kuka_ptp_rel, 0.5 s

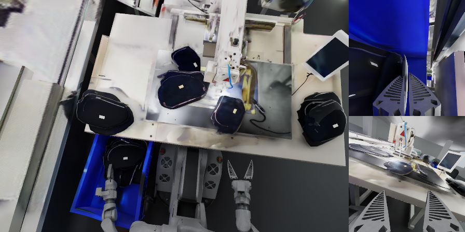R joints -167 -45 24 -166 25 -21 -34, 373 -258 502, 94 1 -34, 13 -94 33, 119. L joints 132 1 -46 -88 -106 33 -17, 224 585 215, 88 29 -38, 36 12 92, 8. Camera 289 110 1719, 24 5 -97, 15 -99 -1

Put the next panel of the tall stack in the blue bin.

R: GRIP(119.0)
L: PTP_REL {A1 -1.77, A2 1.00, A3 0.88, A4 3.39, A5 1.48, A6 -0.47, A7 -1.85}
L: GRIP(0.0)
